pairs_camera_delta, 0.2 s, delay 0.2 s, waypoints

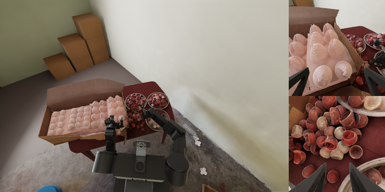R -15 223 1283, -44 40 80, 73 -36 58, 41. L -244 193 1023, 4 -50 87, 100 4 -3, 99. Camera 1204, 1 -63 -78

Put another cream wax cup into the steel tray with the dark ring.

R: position x=-2 y=+2 z=+3 rotation rx=+0.2 ry=+0.0 rz=-0.2 grip=-1
